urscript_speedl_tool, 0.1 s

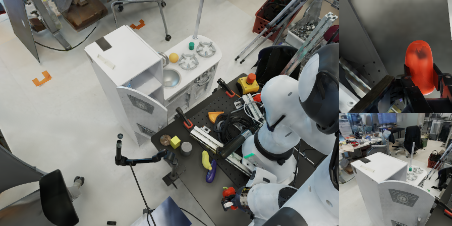R 221 836 97, -11 98 14, -93 -5 -35, 34. Camera 1281, 0 89 46, 100 0 0

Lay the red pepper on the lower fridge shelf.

speedl(in_tool([0.006, -0.005, 0.001, 0.02, 0.02, -0.01]), a=5)
rq_move(254)
